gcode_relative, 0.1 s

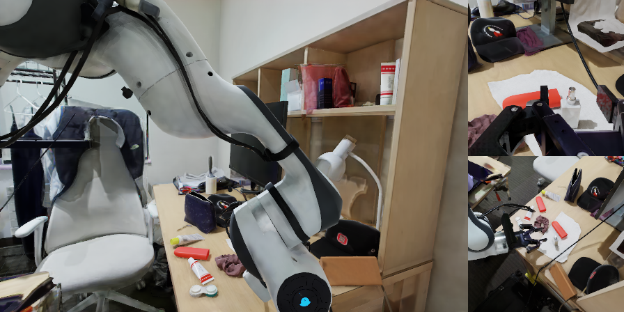R 667 -84 122, 60 75 -26, 78 -63 0, 54. Camera 240 -503 426, 55 82 -14, 83 -56 2

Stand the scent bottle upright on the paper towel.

G91 G1 X0.0 Y0.0 Z0.0 A0.0 B0.0 C0.0 S54.7
